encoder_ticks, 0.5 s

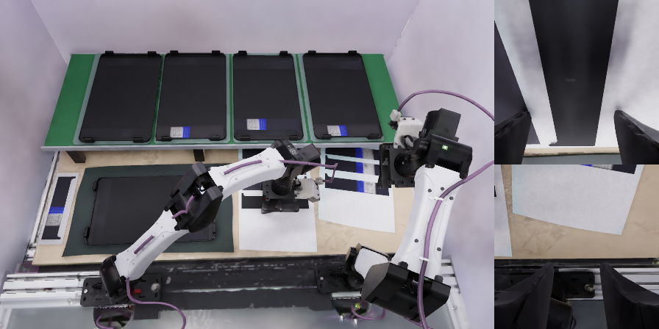R joints -26 61 74 -79 -11 -23, 179 -370 224, 43 -1 -90, -2 -100 0, 41. L joints -62 145 129 -74 0 32, 237 -91 15, 0 -1 -100, -100 5 0, 73. Camera -180 19 963, 49 -6 -87, -6 -100 3
1749,2742,2885,1152,1924,1792,41,1348,3697,3520,1207,2043,2407,73

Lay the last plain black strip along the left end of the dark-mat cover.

1749,2742,2885,1152,1924,1792,40,1344,3703,3516,1211,2041,2402,46
